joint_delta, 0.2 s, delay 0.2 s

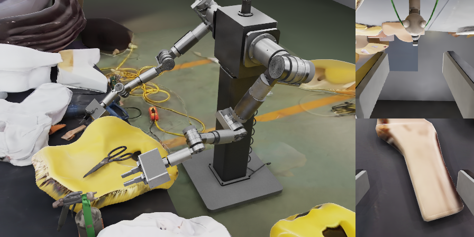R joints 141 -84 -87 -12 60 20 -71, 789 -324 369, 79 20 -58, 25 -97 1, 65. L joints -108 -110 73 -103 -8 45 -148, 706 447 619, 96 -4 -26, 4 100 -1, 39. Camera 872 1474 1597, -28 -78 -56, -94 34 0

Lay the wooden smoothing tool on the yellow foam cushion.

R492502494481493533498495 L500500499504497497499499
